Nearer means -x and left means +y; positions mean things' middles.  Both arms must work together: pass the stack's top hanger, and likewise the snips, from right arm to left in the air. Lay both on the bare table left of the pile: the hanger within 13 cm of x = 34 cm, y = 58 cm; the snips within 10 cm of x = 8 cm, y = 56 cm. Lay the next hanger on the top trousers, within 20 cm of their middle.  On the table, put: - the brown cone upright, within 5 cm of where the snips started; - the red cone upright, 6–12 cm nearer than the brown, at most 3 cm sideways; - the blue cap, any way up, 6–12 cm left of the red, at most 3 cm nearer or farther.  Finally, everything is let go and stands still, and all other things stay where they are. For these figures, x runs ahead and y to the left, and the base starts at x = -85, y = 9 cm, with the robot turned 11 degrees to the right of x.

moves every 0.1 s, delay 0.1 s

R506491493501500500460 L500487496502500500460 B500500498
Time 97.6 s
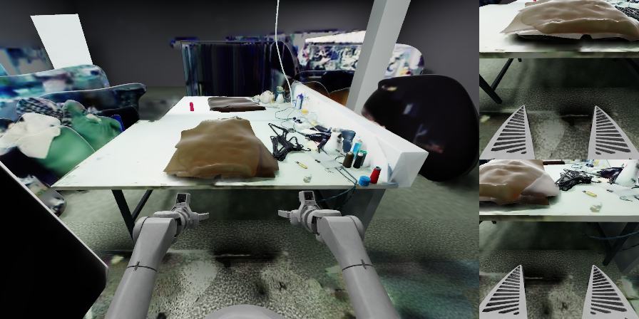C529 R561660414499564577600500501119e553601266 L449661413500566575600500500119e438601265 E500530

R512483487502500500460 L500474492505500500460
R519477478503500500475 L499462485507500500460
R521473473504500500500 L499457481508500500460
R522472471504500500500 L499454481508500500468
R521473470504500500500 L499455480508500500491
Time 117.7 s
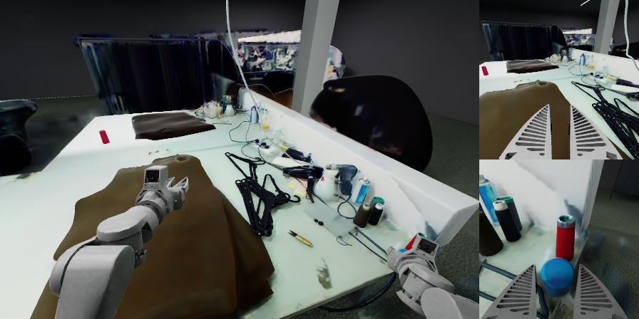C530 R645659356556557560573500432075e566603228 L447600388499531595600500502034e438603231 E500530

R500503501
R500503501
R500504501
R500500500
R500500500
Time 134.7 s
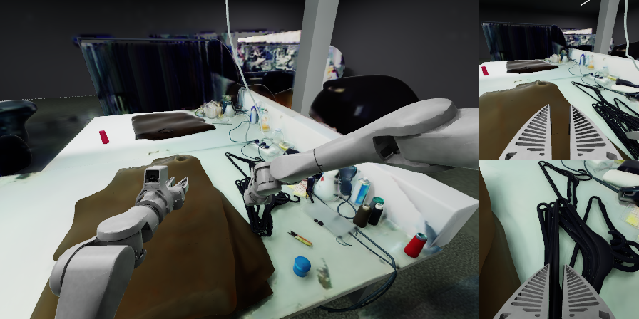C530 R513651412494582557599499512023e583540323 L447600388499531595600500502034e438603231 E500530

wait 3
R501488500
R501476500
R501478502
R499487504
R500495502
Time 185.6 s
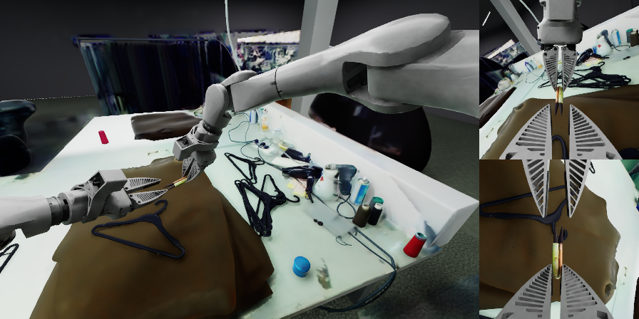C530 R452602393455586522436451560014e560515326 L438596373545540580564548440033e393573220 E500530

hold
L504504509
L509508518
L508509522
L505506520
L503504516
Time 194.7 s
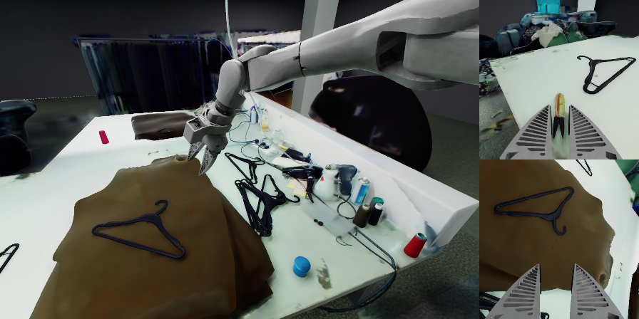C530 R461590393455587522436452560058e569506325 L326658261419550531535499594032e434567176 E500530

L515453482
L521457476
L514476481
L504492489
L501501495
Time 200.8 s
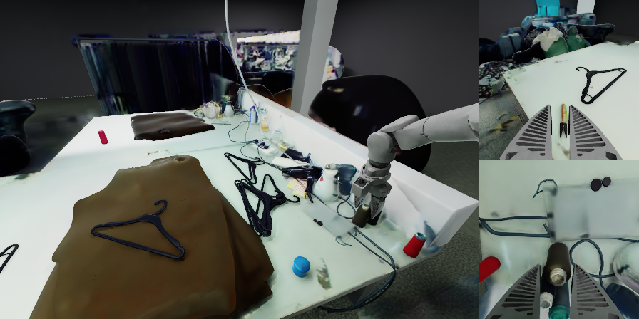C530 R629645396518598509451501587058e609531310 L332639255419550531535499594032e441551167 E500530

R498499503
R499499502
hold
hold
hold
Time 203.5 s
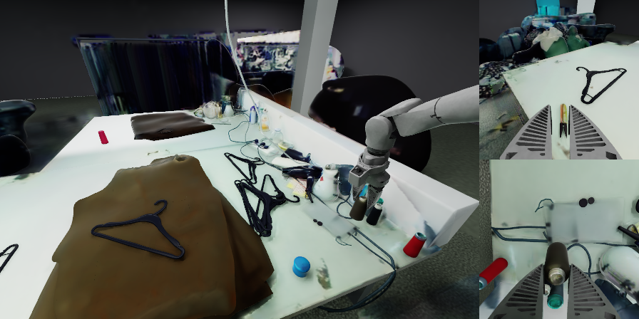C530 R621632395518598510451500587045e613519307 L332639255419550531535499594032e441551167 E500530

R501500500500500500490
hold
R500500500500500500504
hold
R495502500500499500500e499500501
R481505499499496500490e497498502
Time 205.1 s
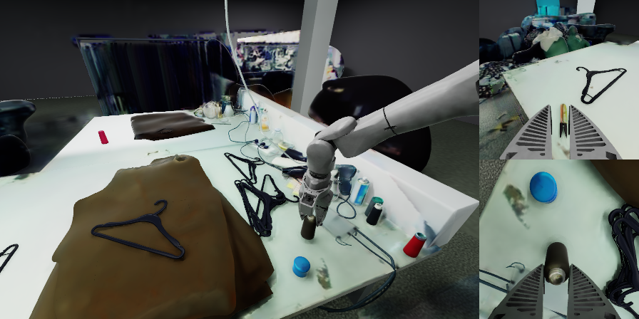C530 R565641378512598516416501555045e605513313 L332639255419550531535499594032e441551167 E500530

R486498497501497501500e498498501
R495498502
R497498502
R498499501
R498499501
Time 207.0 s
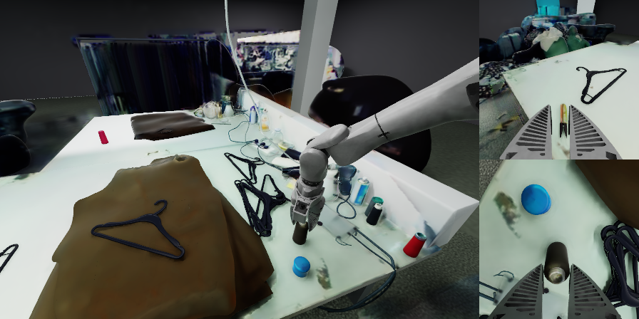C530 R559644377510598518414499551049e604514314 L332639255419550531535499594032e441551167 E500530

R502502498
R502502498
R501502498
R500502498
R503478498
R506453499
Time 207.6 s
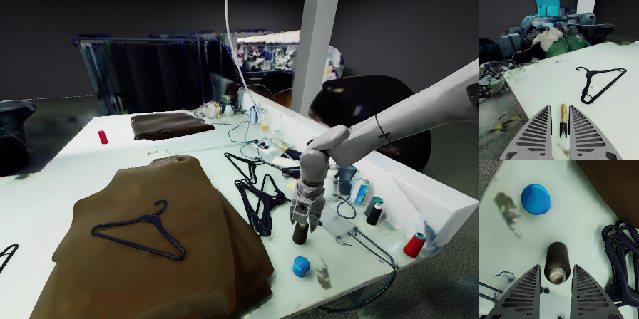C530 R559644377510598518414499551059e604514314 L332639255419550531535499594032e441551167 E500530

R520444499500500500493
R534449498501500500493
R524469499
R507485504
R501495502
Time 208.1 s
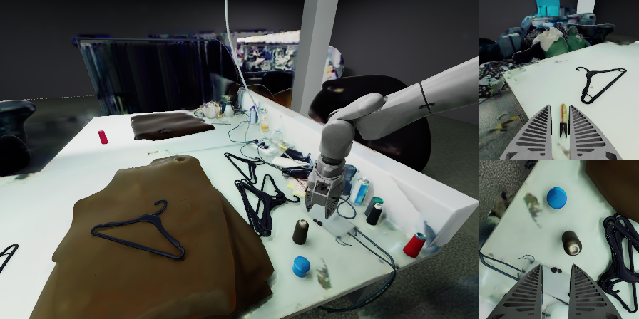C530 R569625375510598518414500552052e612504304 L332639255419550531535499594032e441551167 E500530

R501497501
R501497501
R501498501
hold
hold
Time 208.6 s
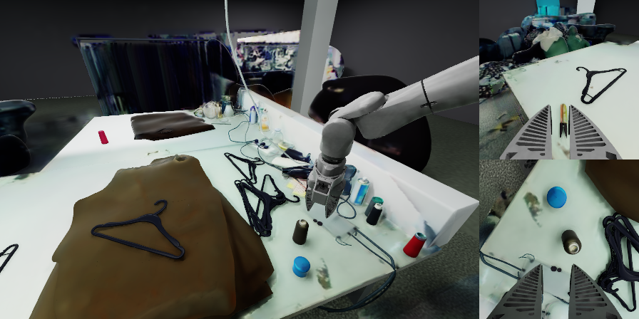C530 R569624375510598518414500551052e613504303 L332639255419550531535499594032e441551167 E500530

hold
R511499504500504500500e503502498
R542500514501515501500e510508491
R584503520501529501500e520515482
R620507513501541501500e526522474
R642513494501548501500e528527468
R648519470500550501500e527529464
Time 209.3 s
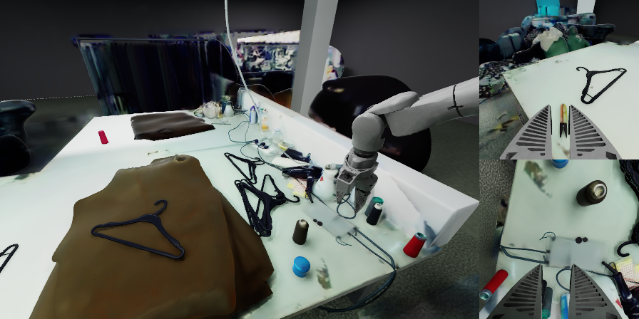C530 R606625381517597514443498582052e620509297 L332639255419550531535499594032e441551167 E500530

R634521452499546501500e522528465
R605520446498537501500e516523471
R564514458498524501500e509515481
R526507479499511501500e504507492
R505504493500503501500
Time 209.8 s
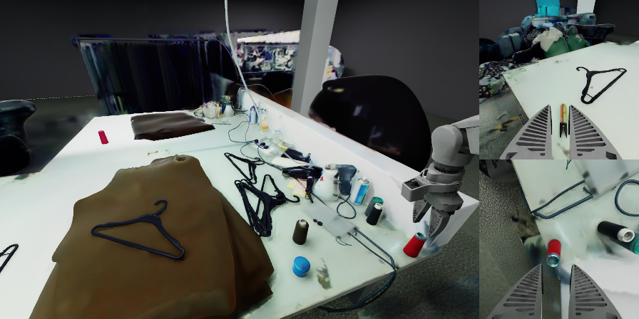C530 R657632363521598501499500600052e629519284 L332639255419550531535499594032e441551167 E500530

R500502498
hold
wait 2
R499506501
R499510501
R498513499
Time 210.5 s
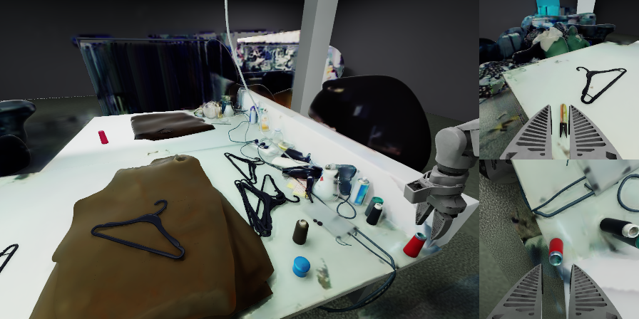C530 R658634362521598500501499600052e629520283 L332639255419550531535499594032e441551167 E500530

R498512499
R499511499
R499509500
R499507500
R499507500
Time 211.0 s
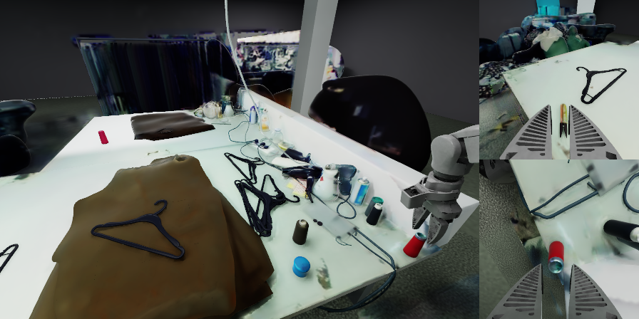C530 R657639362521598500501500600052e629522284 L332639255419550531535499594032e441551167 E500530

R499507500
R499507499
R500506499
R499506500
R499506500
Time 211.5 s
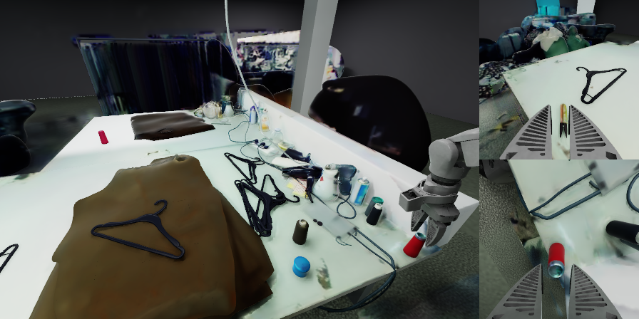C530 R657641362521598500501500600052e628522285 L332639255419550531535499594032e441551167 E500530

R499506500
R500506500
R500506500
R499506500
R499506500
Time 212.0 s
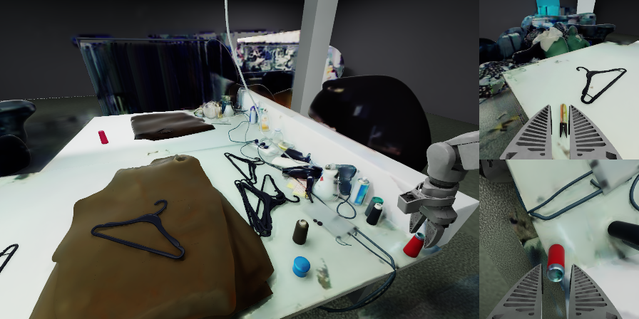C530 R657644362521598500501500600052e628523286 L332639255419550531535499594032e441551167 E500530

R499506500
R499506500
R499503500
hold
hold
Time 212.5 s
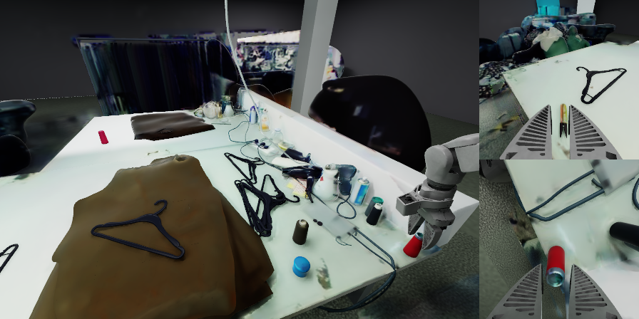C530 R657646362521598500501500600052e628524286 L332639255419550531535499594032e441551167 E500530

hold
R500501500500501500475
R500501500500501500475
R500501499500500500488
R500500500500500500494
R500500500500500500494
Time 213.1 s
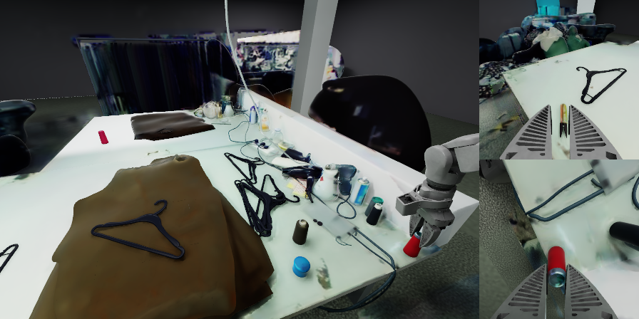C530 R656646362521598500501500600033e628524286 L332639255419550531535499594032e441551167 E500530

R500500500500500500494
R497486499500500500504
R494471499
R486465502
R478467503
R486480503
R497491503
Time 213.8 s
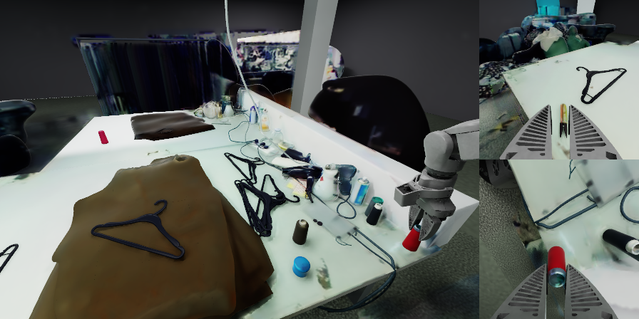C530 R650635361520598500501500600033e629519283 L332639255419550531535499594032e441551167 E500530

R502498500
R502499500
R502499500
R502499499
R502499499
hold
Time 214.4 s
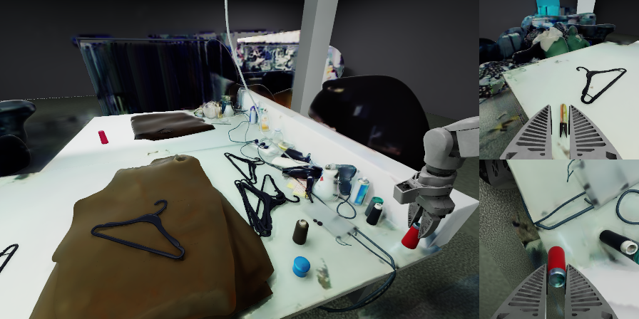C530 R649634362520598500501500600033e629519283 L332639255419550531535499594032e441551167 E500530

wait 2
R493500503500497500500e499499503
R471503511499488499500e497496508
R442506519499476498500e493493515
R412510520499465498500e490491520
R391512512499459498500e488490523
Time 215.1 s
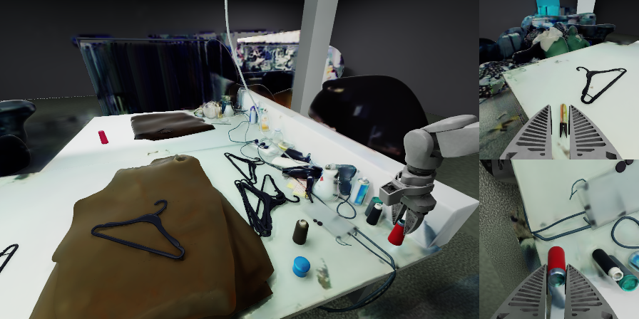C530 R635635366523597504479501598033e627517286 L332639255419550531535499594032e441551167 E500530

R378514500499456500500e485490525
R378514484499457502500e484491525
R389512472498461503500e485493522
R410509468498469503500e487496518
R443507474498480502500e491498512
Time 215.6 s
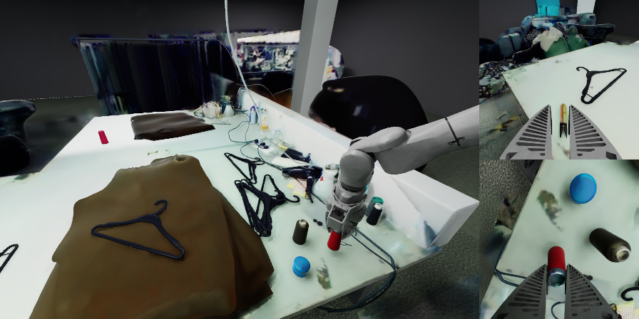C530 R585639364515597517424501565033e621512296 L332639255419550531535499594032e441551167 E500530

R475504487499491501500e496499505
R492502497
R497501499
R497501499
R497501500
R498501500
hold
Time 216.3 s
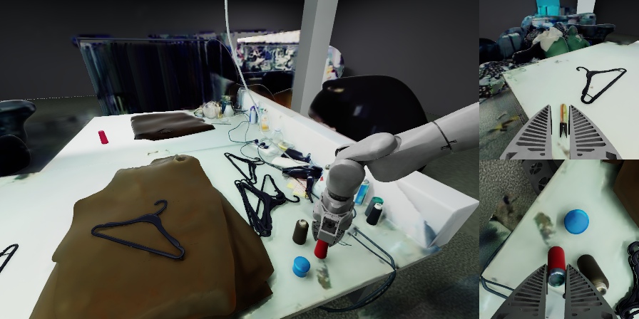C530 R571641358511598518414500551033e619512299 L332639255419550531535499594032e441551167 E500530

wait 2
R499506500
R500511500
R501511500
R501508500
R501505500
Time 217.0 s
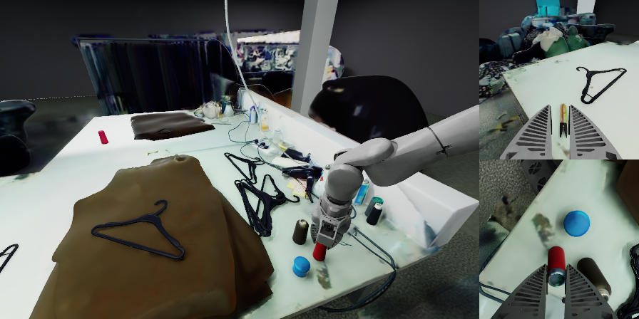C530 R570644357510598517414500551033e618513300 L332639255419550531535499594032e441551167 E500530

R500503501
R500501501500501500516
R501500501500501500516
R501500500500500500512
hold
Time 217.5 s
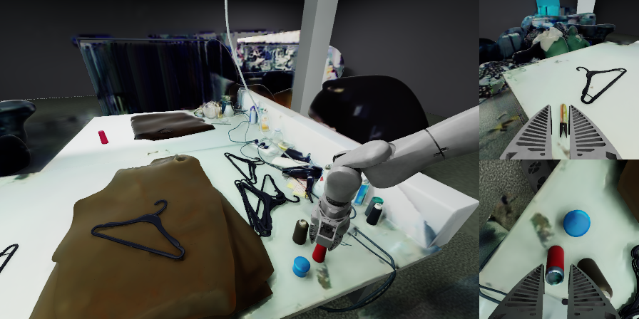C530 R570645358510598518414500551047e618514301 L332639255419550531535499594032e441551167 E500530

hold
hold
hold
R501482499
R502463499
R509456494
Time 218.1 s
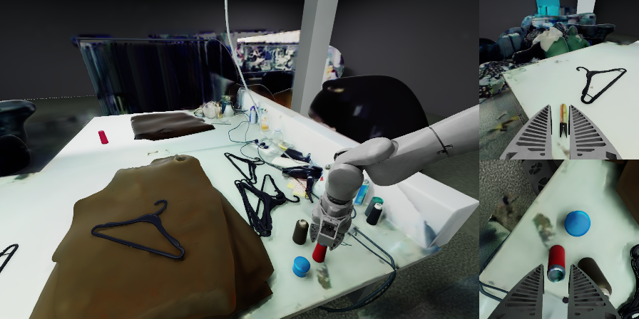C530 R571642357510598517414500551047e620513298 L332639255419550531535499594032e441551167 E500530

R517459488
R521462484
R523462485
R512475494
R501487504
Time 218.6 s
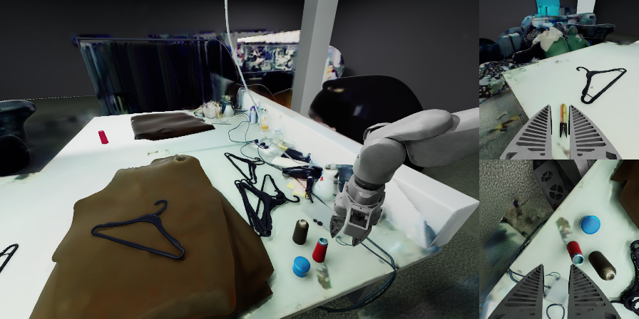C530 R584623347511598516414501552047e631505281 L335637256420550532536499593032e443549167 E500530

R500496503
R500497502
R501498502
R501498501e501504498
R501498501
hold
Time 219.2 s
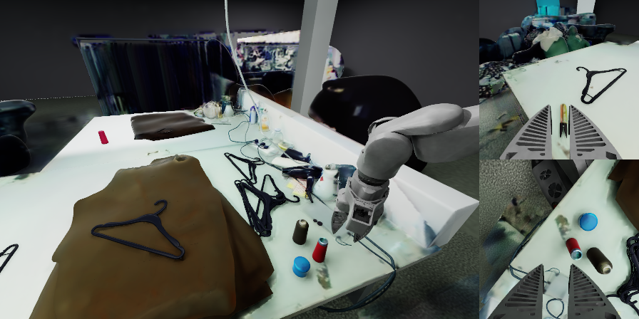C530 R580623350510598518414500551047e629507281 L332639255419550531535499594032e441551167 E500530

hold
hold
hold
hold
hold
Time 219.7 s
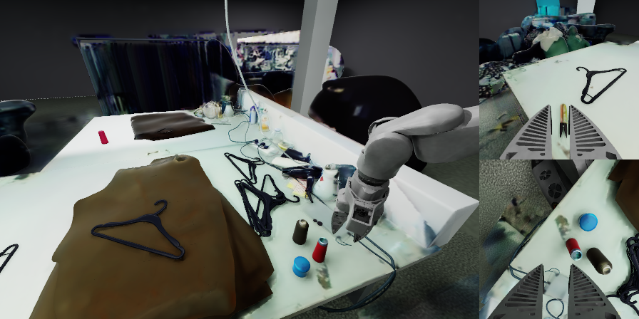C530 R580623350510598518414500551047e629508280 L332639255419550531535499594032e441551167 E500530

hold
hold
hold
hold
hold
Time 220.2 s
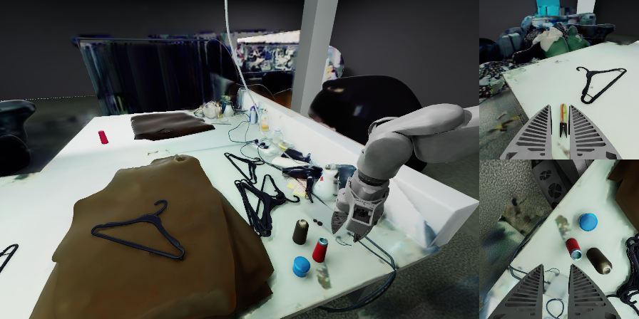C530 R580623350510598518414500551047e629508280 L332639255419550531535499594032e441551167 E500530

hold
hold
hold
hold
hold
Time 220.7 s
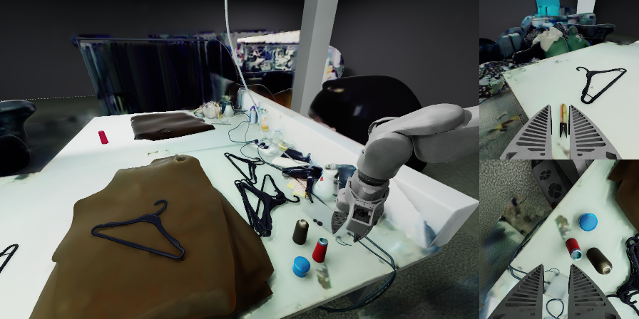C530 R580623350510598518414500551047e629508280 L332639255419550531535499594032e441551167 E500530

done
